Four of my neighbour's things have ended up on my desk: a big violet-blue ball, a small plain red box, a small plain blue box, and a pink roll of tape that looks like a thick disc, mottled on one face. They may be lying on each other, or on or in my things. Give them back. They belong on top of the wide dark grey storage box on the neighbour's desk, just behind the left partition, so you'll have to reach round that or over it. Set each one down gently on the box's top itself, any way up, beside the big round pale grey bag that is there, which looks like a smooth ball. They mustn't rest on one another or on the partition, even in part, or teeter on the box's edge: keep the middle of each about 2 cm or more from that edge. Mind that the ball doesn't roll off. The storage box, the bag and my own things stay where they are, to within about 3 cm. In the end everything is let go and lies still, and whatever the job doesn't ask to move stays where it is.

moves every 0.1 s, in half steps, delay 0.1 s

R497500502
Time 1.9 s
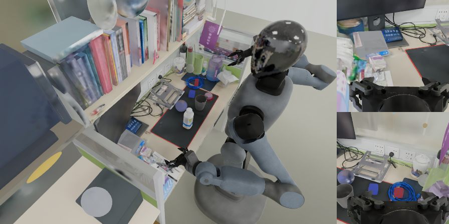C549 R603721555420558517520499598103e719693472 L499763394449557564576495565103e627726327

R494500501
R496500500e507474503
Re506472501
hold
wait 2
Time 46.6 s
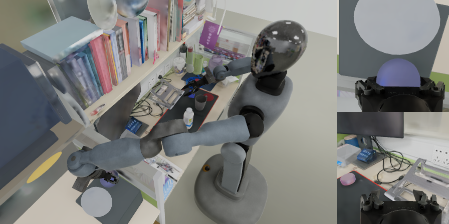C549 R526763519414547482485510598072e676697535 L427748351508598520408499539089e504641340

R519502516497510499500
R519498512496508498500
R523496514496508498500
R524496516497510499500
R526498515496510498500e518476496
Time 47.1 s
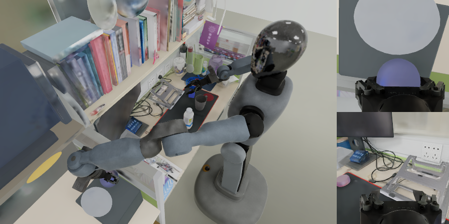C549 R531762523413548489494513599072e680690535 L427748351508598520408499539089e504641340

R525498510496508498500
R526496515496510498500
R526498515494510499500
R515498509497506499500
R517500508498506497500
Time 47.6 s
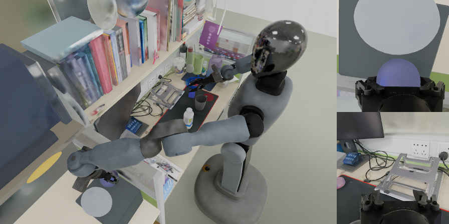C549 R537762527413549494502516599072e683682535 L427748351508598520408499539089e504641340

R522498510497508495500
R526498512500508496500
R526498512500508496500
R528502511499508494500
R528502511499508494500
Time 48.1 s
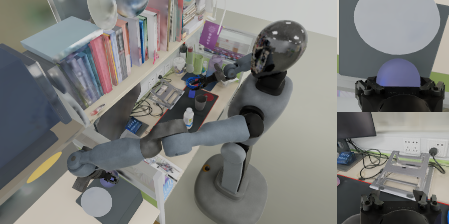C549 R543761531415552500510517598072e683674535 L427748351508598520408499539089e504641340

R528502511497508495500
R520502506498506497500
R520508506501504494500
R524510509503504493500
R526512512505504492500
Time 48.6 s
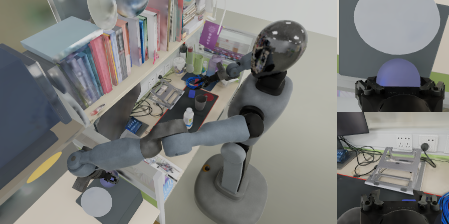C549 R549762534417555504516516597072e683665535 L427748351508598520408499539089e504641340

R526512512504504491500
R525510510504502491500
R524510509505502492500
R522510510503504493500
R520510506503502493500
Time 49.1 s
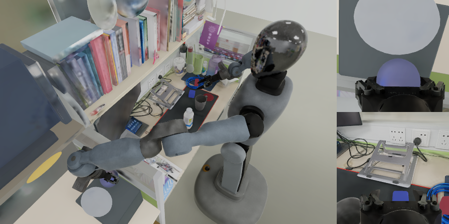C549 R554764537421561509519511598072e683660535 L427748351508598520408499539089e504641340

R516508507
R513510502502500496500
R512514500504498495500
R512514500504496495500
R510514501
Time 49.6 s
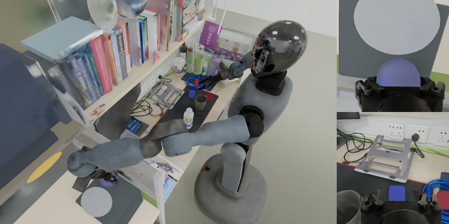C549 R557766537423563510518507598072e682658535 L427748351508598520408499539089e504641340

R510514501502498496500
R508512502
R507510500501498497500
R508512502502498496500
R508512502502498496500
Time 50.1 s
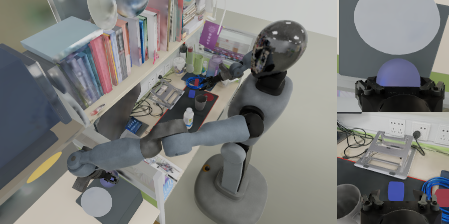C549 R559768537424565510516504599072e682658535 L427748351508598520408499539089e504641340

R507512500503498498500
R507512500
R509512499501498497500
R508512502502498496500
R508510502502498496500
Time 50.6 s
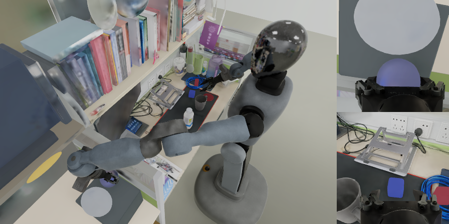C549 R560770537425566509514501599072e682659535 L427748351508598520408499539089e504641340

R507510503
R504506502
R503504501
R502504499
R502504499
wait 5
L500504500
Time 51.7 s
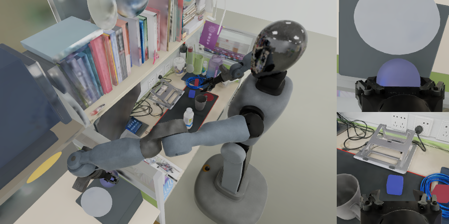C549 R561771538426566509513501599072e682659535 L427748351508598520408499539089e504641340

L500510500
L500514500
L500510500
L498508501
L498510501
L500500500
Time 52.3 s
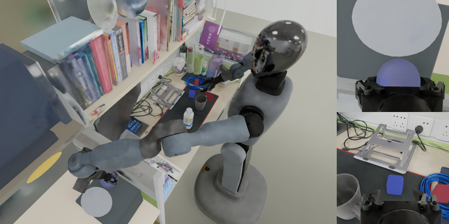C549 R561771538426566509513501599072e682659535 L426750351508598520408499539089e503642340

L500500500
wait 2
L500502500500500500515
L500502500500500500515
L500500500500500500513
L500500500500500500505
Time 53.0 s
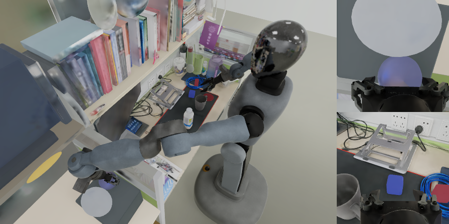C549 R561771538426566509513501599072e682659535 L426750351508598520408499539102e503642340

hold
hold
hold
L500490500
L500480500
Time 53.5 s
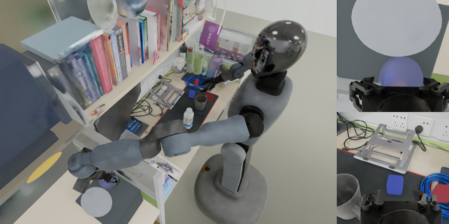C549 R561771538426566509513501599072e682659535 L427749351508598520408500539103e504642340

L500462500
L500450500
L498432501
L498418501
L484400486501494513500
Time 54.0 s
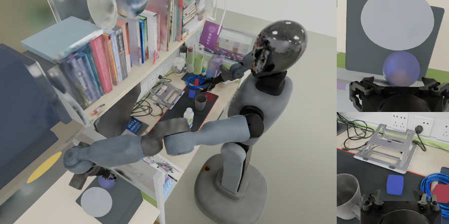C549 R561771538426566509513501599072e682659535 L427735351509598520408500539103e508636337

L475392471502490522500
L481392465503488528500
L484398466505486532500
L497392480507486531500
L505388490506486529500
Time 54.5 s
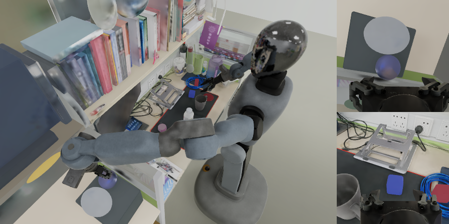C549 R561771538426566509513501599072e682659535 L421707342480595522407474527103e525622328

L518386506505486527500e596436476
L524388513506486525500e598436487
L538396528506484522500
L546404540508480521500
L546436556509482515500
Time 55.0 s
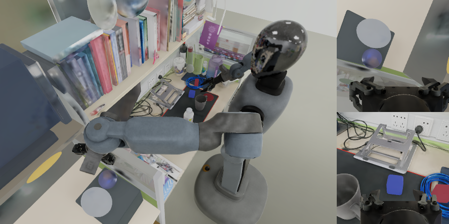C549 R561771538426566509513501599072e682659535 L426677347454586522413451509103e548609322

L542468561510484508500
L540488558509484504500
L537500560509484504500
L535516565509484499500
L535526565508484498500e519482516
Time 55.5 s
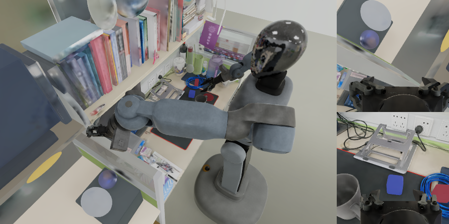C549 R561771538426566509513501599072e682659535 L434673362446581521416447489103e562603323

L533532557505484497500
L535544554503486493500
L534548552505486492500
L534548547503488493495
L533552546503490493495
